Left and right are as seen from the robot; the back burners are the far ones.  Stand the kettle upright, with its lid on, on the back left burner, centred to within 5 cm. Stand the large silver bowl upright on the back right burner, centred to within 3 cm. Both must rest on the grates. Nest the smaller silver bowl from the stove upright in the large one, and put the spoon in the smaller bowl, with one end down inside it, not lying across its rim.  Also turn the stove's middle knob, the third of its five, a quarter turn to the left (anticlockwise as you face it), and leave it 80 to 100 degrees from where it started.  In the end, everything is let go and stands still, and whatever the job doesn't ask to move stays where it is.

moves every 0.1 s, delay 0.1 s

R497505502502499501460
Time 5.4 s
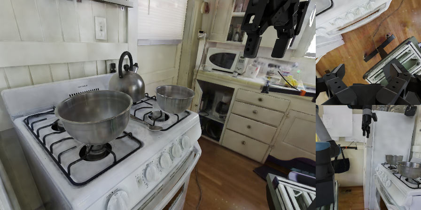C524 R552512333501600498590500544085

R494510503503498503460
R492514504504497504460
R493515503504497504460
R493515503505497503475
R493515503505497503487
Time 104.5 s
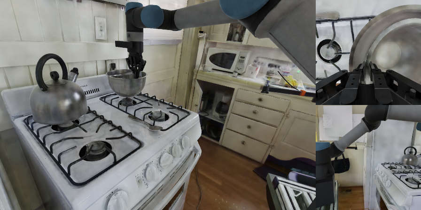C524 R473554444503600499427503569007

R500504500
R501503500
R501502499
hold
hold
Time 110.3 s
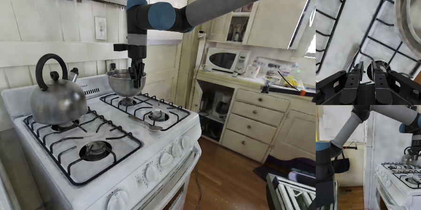C524 R479556413501600499525501597017

R500506487501510501500
R500506487501510501500
R500506487500510501500
R500507486500511500500
R500506487500509500500
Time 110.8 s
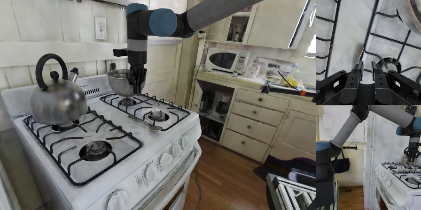C524 R480561407501600499541500591017

R500503491501506501500
R500502492501505501500
R500502492501506501500
R500503491501507500500
R499502492501507501500
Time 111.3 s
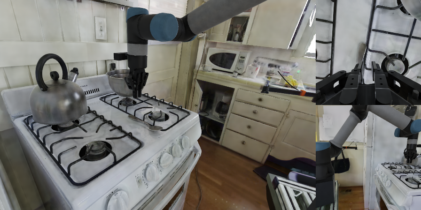C524 R480564404501600499551500586017

R499502492500506501500
R500502492500505501500
R500501493500504500500
R499500494501503500500
R499499495501503500500
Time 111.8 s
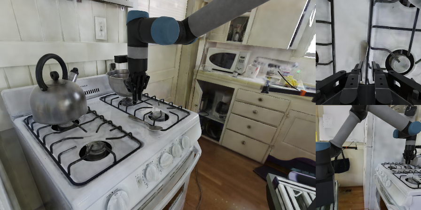C524 R480566401501600499558500581017

R499500494501503501500
R500500495500503501500
R499500495500503501500
R499500495
R499500495501502500500
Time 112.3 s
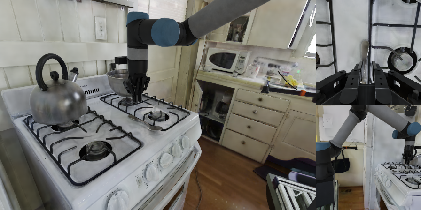C524 R481567400500600500562500578017

R500500496501502500500
R500499496
R500499496500502501500
R499499496
R499499496500502501500
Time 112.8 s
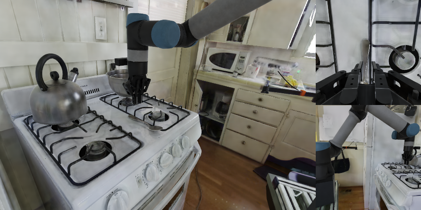C524 R481568399500600500564500577017

R499499497500502500500
R500499496500503500500
R499499496
R500500496501502500500
R499500496
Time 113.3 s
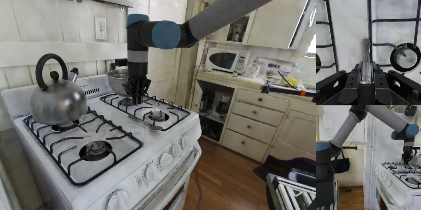C524 R481569398500600500567500574017

R499500496
R499499497
R499498498
R499498498
R499498499
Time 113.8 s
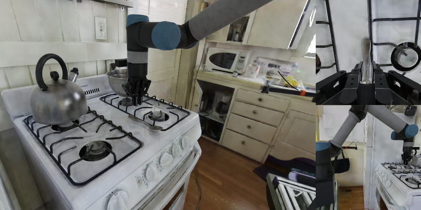C524 R481569397501600500567499574017

hold
hold
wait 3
R503503496500501500511
R507507493500501500511
R510509490500501500509
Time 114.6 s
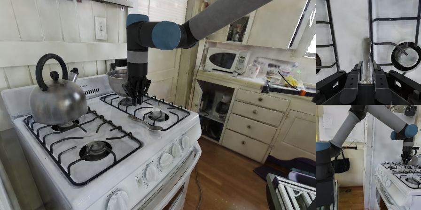C524 R481569397500600500568499573023

R509508492
R508507492
R508508492
R510509491
R510509491
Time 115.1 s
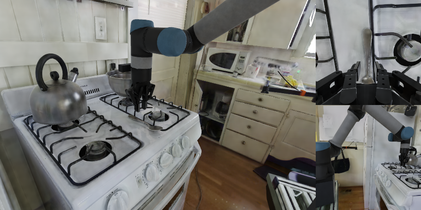C524 R485573392500600500568499573028

R509508492
R506505495
R504506497
R503508498
R503510498
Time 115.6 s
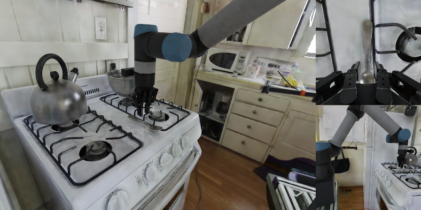C524 R488576390500600501568499573028

R503511498
R503511498
R503512498
R502510499
R502510499
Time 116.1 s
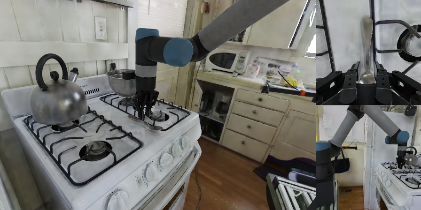C524 R489579389500600501568499573028

R501510499
R501510500
R501510500
R501510500
R501509500
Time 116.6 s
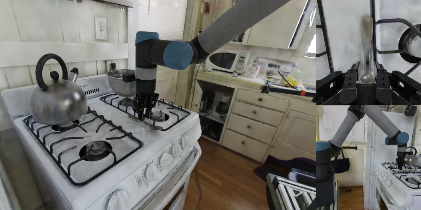C524 R489581389500600501568499573028

R501509500
R502508500
R502508500
R502508500
R501508500
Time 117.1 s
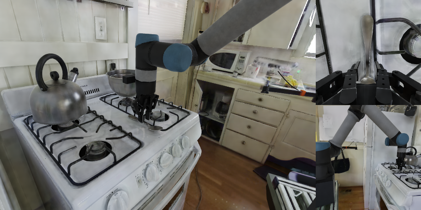C524 R489582389500600501568499573028

R501508500
R501508500
R501508500
R502508500
R502508500
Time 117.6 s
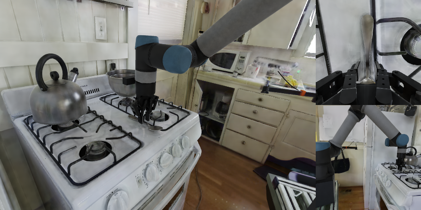C524 R489584389500600501568499573028

R502508500
R501508500
R501507500
R501506500
R501505500
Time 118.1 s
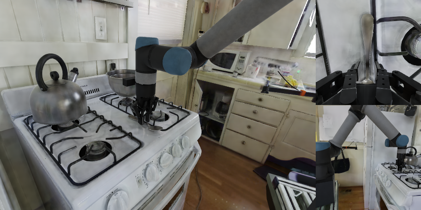C524 R489585389500600501568499573028

R501505500
R501503500
hold
hold
hold
R500501501500500500472
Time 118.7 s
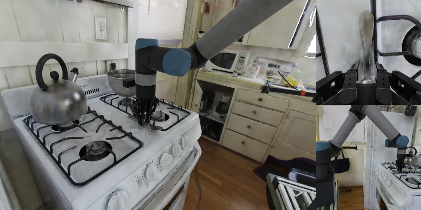C524 R489586388500600500568499573028

R500500500500500500472
R500500500500500500475
R500500500500501500489
R500500500500500500489
R500500500500500500489
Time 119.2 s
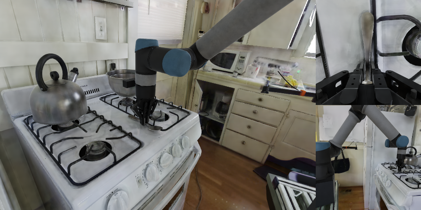C524 R489586389500600500568499573011

hold
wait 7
R500494500
R500488501
R500482501
R499481502
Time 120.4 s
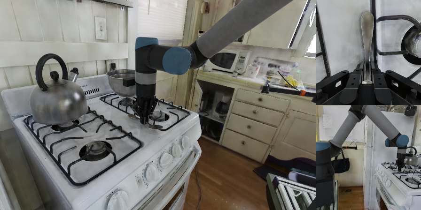C524 R490584388501600500568499573011

R499482501
R498482503501500502490
R498481504
R497480506502500502490
R497480505
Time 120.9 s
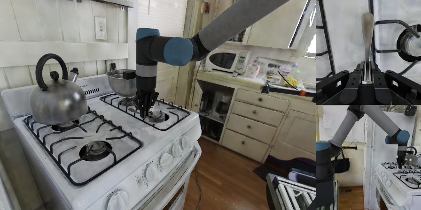C524 R489578389500600501568500573011

R497480506502500502490
R497479505
R498483505502500502490
R497484505502500502490
R496484507502500503490
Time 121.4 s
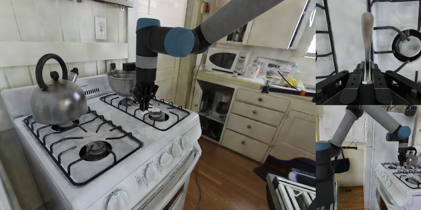C524 R488571391498600502569500573011

R495481509502500503490
R495481509503500503490
R496481509503500503490
R496481509503500503490
R496480509503500503490
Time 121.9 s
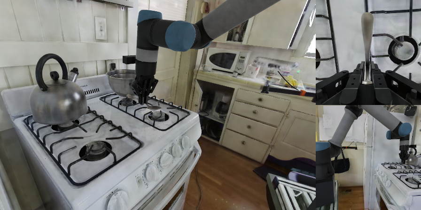C524 R487565395494600506569500572011

R495482508503500503490
R495482509503500503490
R495482510503500503490
R495481511503500503490
R495482511503500503490
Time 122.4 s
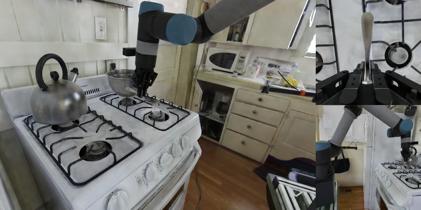C524 R485560398491599509569500572011

R494482511503500503490
R494481511503499503490
R495481511503499503490
R495482510503500503490
R495484511503500503490
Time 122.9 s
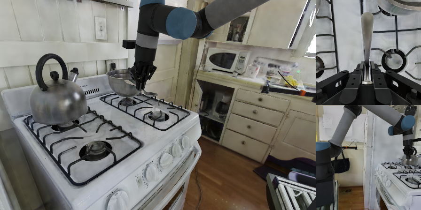C524 R483554403487598512569500572011

R494485512503500503490
R494485514503500503490
R493486513502500503490
R493488513502500503490
R493489513502500503490
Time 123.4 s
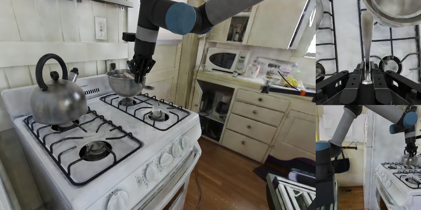C524 R481548408484597516569500572011

R494490513503500503490
R494491513502500502490
R494493513502499502490
R493494514502500502490
R493495515502500502490
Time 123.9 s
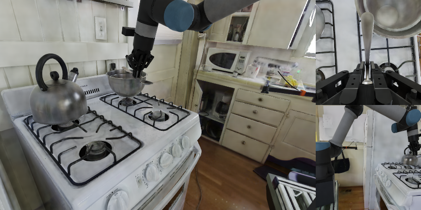C524 R478544414480596519569500572011

R493495515502500502490
R493495516502499502490
R493495515502500502490
R493495515502500502490
R494496514502500502490
